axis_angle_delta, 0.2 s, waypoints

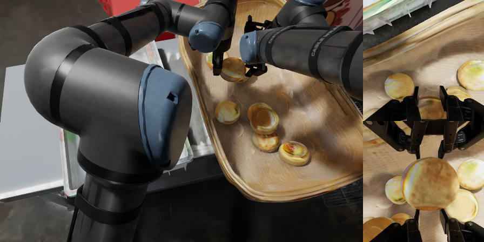R 631 -251 175, 2 27 -96, 99 -11 -1, 38. L 645 -140 169, -2 -5 -100, 99 -11 -1, 39. Camera 72 -11 894, 45 0 -89, -2 -100 -1

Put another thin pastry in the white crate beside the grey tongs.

right position: 0.2 1.4 1.9; rotation: 0.02 0.00 -1.00 0.8; gripper: 3.8
left position: 0.3 1.1 2.2; rotation: 0.26 -0.45 -0.85 1.0; gripper: 3.9
